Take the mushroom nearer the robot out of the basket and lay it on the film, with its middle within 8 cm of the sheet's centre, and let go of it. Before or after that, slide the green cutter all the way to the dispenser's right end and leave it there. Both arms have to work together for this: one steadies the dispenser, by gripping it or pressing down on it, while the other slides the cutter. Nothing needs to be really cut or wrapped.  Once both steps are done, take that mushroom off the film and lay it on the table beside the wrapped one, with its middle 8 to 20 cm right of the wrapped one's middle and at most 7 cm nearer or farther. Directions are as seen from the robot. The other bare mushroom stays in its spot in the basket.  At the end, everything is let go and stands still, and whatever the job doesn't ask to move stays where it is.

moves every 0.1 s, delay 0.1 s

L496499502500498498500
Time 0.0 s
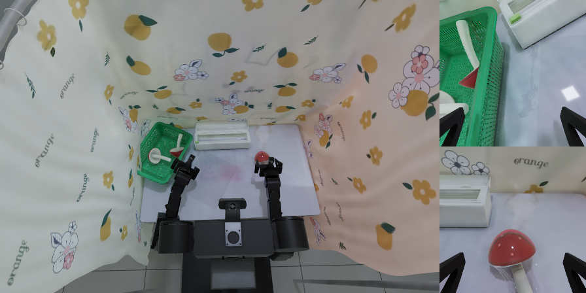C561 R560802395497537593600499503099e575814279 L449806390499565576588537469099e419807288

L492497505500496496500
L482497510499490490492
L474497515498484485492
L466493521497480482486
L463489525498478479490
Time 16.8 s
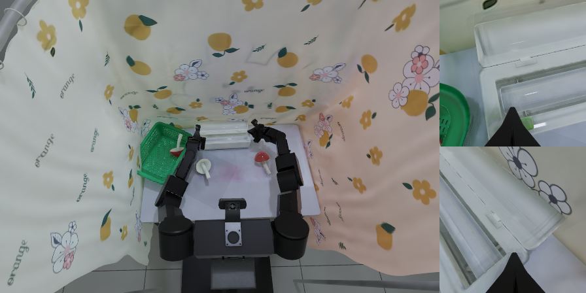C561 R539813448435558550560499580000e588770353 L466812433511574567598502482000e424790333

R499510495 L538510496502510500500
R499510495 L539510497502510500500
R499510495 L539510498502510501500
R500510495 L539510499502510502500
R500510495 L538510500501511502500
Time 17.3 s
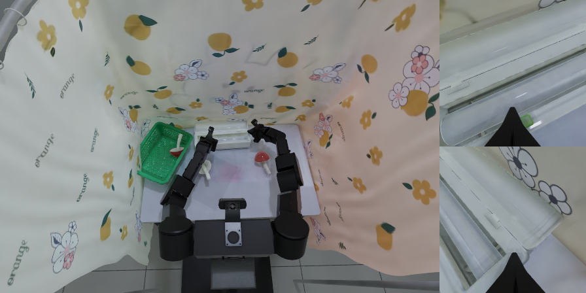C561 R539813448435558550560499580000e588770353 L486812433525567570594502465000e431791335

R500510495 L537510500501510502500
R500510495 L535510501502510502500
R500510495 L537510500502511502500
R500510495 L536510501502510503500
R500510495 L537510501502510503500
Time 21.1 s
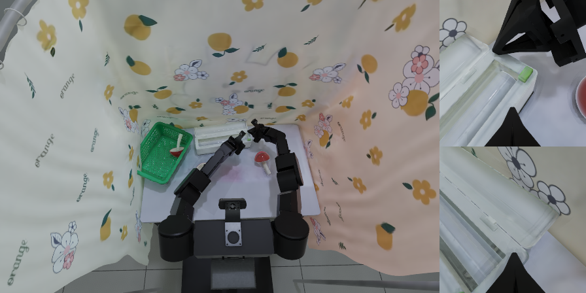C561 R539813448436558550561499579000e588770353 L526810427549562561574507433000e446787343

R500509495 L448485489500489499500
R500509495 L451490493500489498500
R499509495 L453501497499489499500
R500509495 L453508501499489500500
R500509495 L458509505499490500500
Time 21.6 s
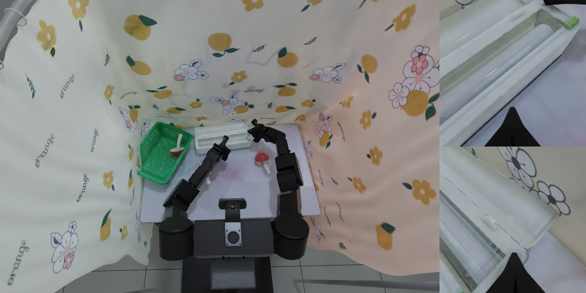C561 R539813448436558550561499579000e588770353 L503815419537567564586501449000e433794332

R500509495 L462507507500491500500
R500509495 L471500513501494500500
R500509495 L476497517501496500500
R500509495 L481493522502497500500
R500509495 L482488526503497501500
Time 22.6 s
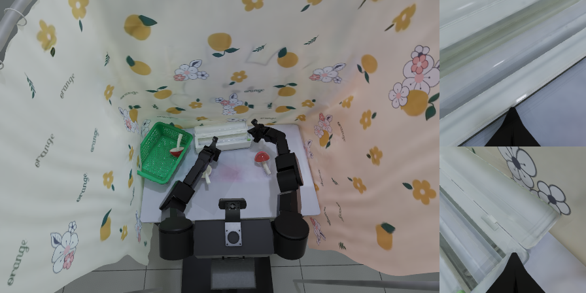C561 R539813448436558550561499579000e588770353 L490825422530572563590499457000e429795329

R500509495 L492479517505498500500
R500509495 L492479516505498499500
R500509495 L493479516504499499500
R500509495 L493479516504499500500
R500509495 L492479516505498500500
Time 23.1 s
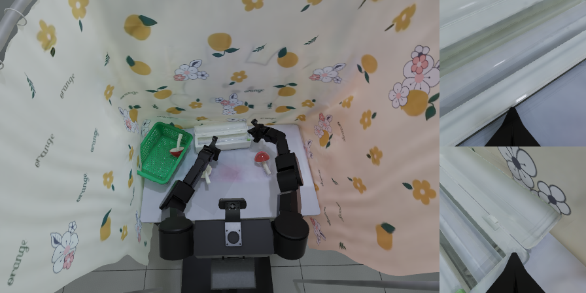C561 R539813448436558550561499579000e588770353 L489825423530572563591499458000e429794330

R500509495 L494481513504499500500
R500509495 L496487508
R500509495 L496493504
R501509495 L498497502
R501509495 L499499501
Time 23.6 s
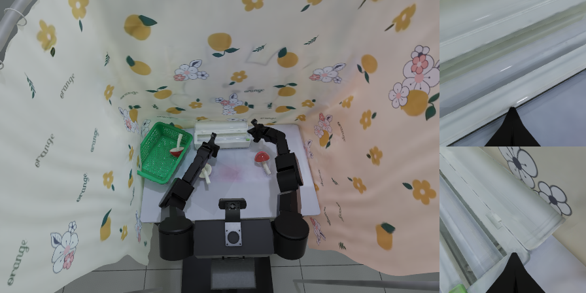C561 R538813448435558550561499580000e588770353 L488821427529570565591500459000e429793332

R501509495
R501509495
R501506495 L499497498
R501503495 L498496496
R501494495 L496487492501498499500
R501486496 L495482488500497498500
R499477495 L488476487501495498500
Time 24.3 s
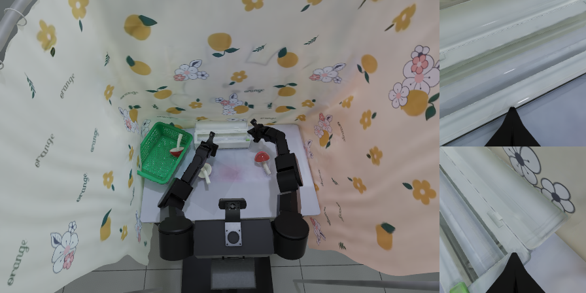C561 R538813447437562548560500580000e588771352 L485816427528569567592500461000e427792331

R496467496503500502500 L479475489500493498500
R487463491504500502500 L466480494500491497500
R481458488505501502500 L459483499500489496500
R471460480506500502500 L453488501498487496500
R461465473506499502500 L453488503498488496500
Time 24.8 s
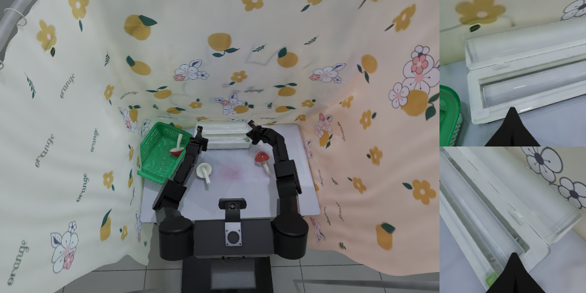C561 R535809439441567545562502578000e588780345 L468801427518566573598497479000e420791329

R456471470505498502500 L459489504499490497500
R458475469505498502500 L462489505499490498500
R463486469504499502500 L477492503499494498500
R464497467503500501500 L487493503500497498500e500500500
R466508465502500500500 L495501500e503503499
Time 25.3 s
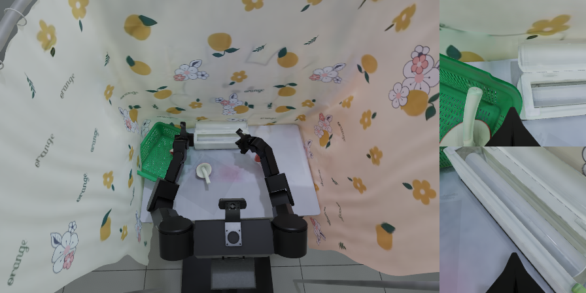C561 R517809422443569544563503578000e580794334 L448795430508566574600493495000e415789327

R464511464502499500500 L501505499
R465512465501500500500 L505507498
R465510466501500500500 L505508498
R467510470501500500500 L505508498
R470509474501500501500 L505508498
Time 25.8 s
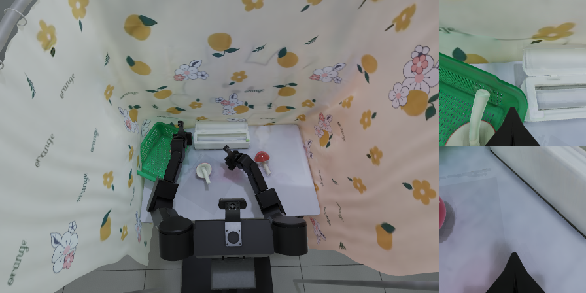C561 R502824402448575541564503576000e571805320 L447793430508566575600492496000e414789327

R479507484 L504508498
R485505492502500502500 L504507498
R492505502 L504505498
R494506507503500501500 L503502499
R497507507 L502502499
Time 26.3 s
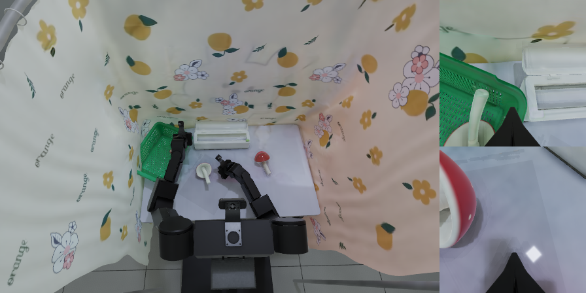C561 R492832394448575540564503577000e566809314 L447794430508566575600492496000e415789327

R498506507
R500507505e506496508
R502509503e507496508
R504508503
R508508504
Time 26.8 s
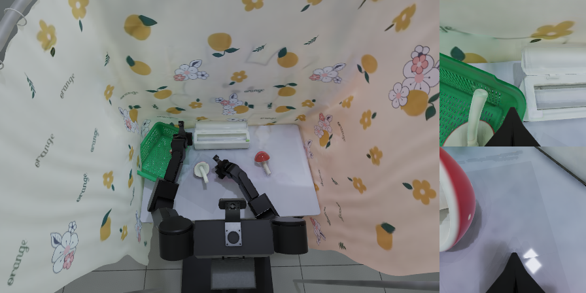C561 R489833396446572543564502577000e565808316 L447794430508566575600492496000e415789327

R507508507498500499500
R507508510498499499500
R506508513
R506508516498499499500
R506508515e507490518
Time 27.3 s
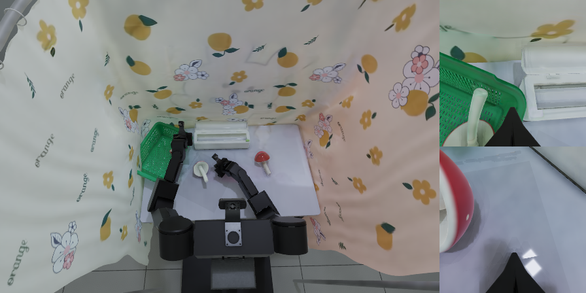C561 R487833398444572541561501579000e564807319 L447794430508566575600492496000e415789327

R507509514498500498500
R509508509
R513508508
R513508506
R513508506
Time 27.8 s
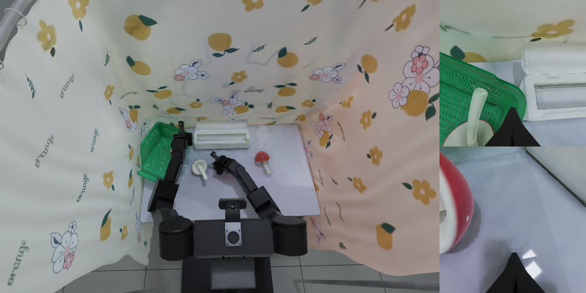C561 R485833402444572540559502581000e564804324 L447794430508566574600492496000e415789327

R513508505498502499500
R513508505
R514508505498502499500
R514507505498502499500
R513507505498502499500
R514507505498502498500
R514507505498502498500
R514507505
R514507505
R514507505
R514507505
R514507504498503499500
R515506504498504499500
R517503502498505499500
R519499501499506499500
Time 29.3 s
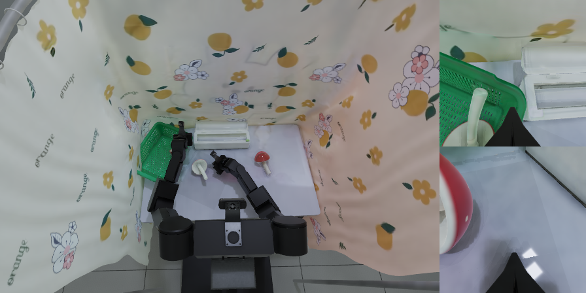C561 R485833402444573540559502580000e564804325 L447794430508566574600492496000e415789327

R520489497500505499514
R520479496500504499505
R518465495504505497507
R513450495508506497500
R501440487512506495518
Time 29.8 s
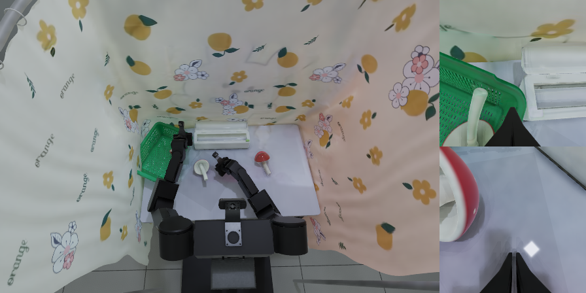C561 R491829397453579540566501575005e564806320 L447794430508566574600492496000e415789327

R493440480514506492515e494503496
R474444470514504494522e484503497
R464447468515502495516
R460457469513500497519
R463466472512500498512
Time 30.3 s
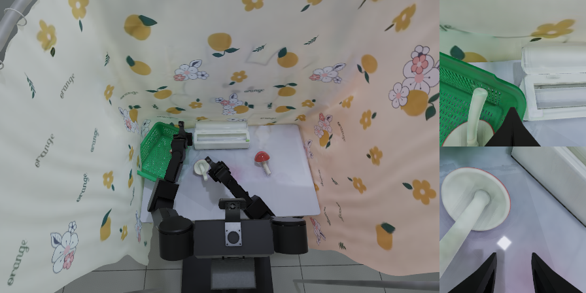C561 R486811385475577559572474564038e558808316 L447794430508566574600492496000e415789327

R475476482508500500510
R484483488505499501505
R496486499505501501500e500497508
R499488501503500503500e504497508
R502489504503499501500
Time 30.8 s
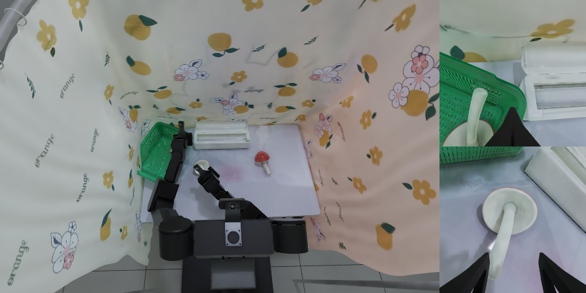C561 R476806376479572566572466561049e549809314 L447794430508566574600492496000e415789327

R505488507503500502500
R505487508503500502500
R505487508503500502500
R504491506
R504497503
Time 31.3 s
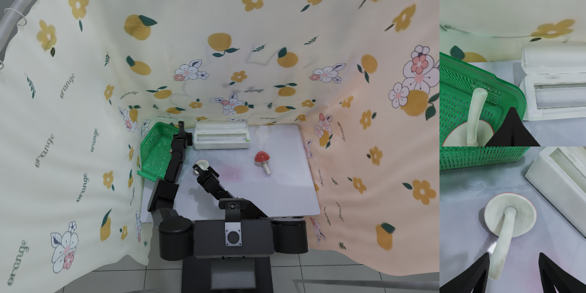C561 R475803376477571567572466561049e549808315 L447794430508566574600492496000e415789327

R504500502
R502499501
hold
hold
hold
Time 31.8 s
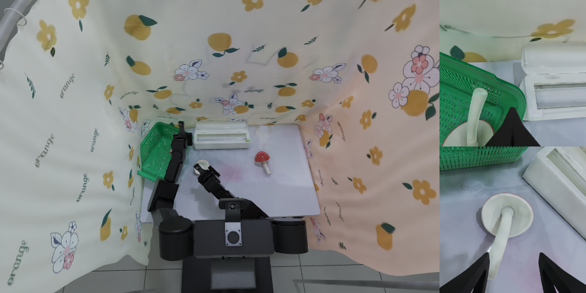C561 R476803377477571567572466561049e550808315 L447794430508566574600492496000e415789327

hold
R499504499500501500500
R498507498501501499500
R495518495501503497500
R494528494501504496500
R489539491498503496500
R489540494499503496500
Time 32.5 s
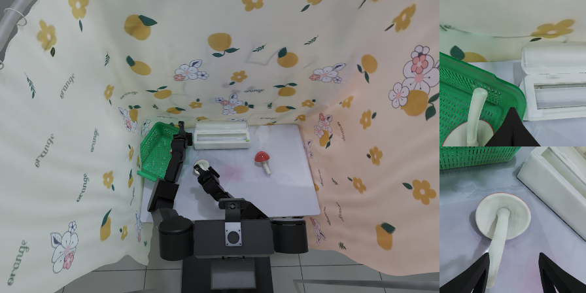C561 R476807378482568571574462555049e550809314 L447794430508566574600492496000e415789327

R489532503499501498500e495499501
R490526508e496496509
R494519513
R497514515
R498512509
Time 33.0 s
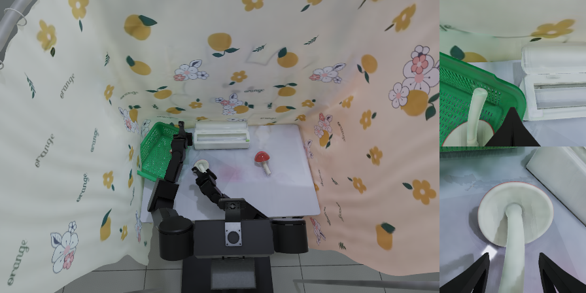C561 R473819381483568572574460554049e549809314 L447794430508566574600492496000e415789327

R498509505e500495511
R497505501499501499460e500496510
R498502501501500497460
R499505498500500498474
R498507497499499499491
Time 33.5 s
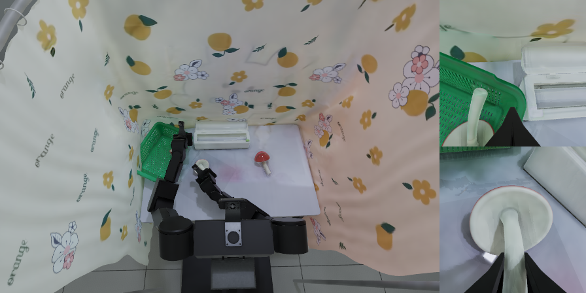C561 R473820384484568572575461553019e549807317 L447794430508566574600492496000e415789327

R498507497499499499491
R500506498499500498491
R500506497
R499505497
R499504498
R499504498
R499504498
R499503498
R499503498
R499503498
R499503499
R499503499
R500503499
R500503499
R500503499
R501503499
R502503500
R506500502
R509498504
R512489505e513495512
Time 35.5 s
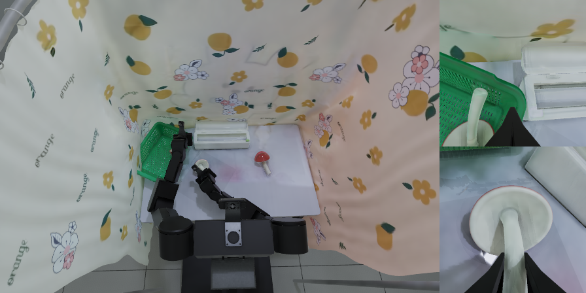C561 R473820385484568572574460554019e550807318 L447794430508566574600492496000e415789327

R514480505501501501490e515494515
R516471507503501501490
R514460505504502504490
R522455506506503506490
R535458508507505506490
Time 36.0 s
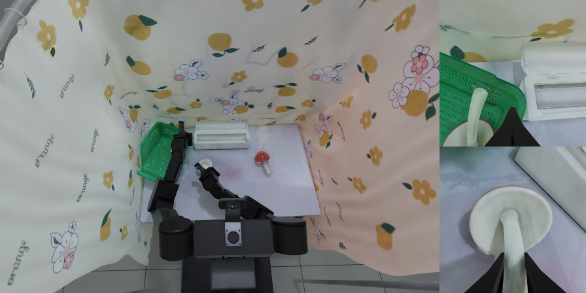C561 R479815384488570570574460554019e555806322 L447794430508566574600492496000e415789327

R554468510506508505490
R560472508506509504490
R560473505506509505490
R559476502506509505490e534505477
R559477501506509504490e531505475
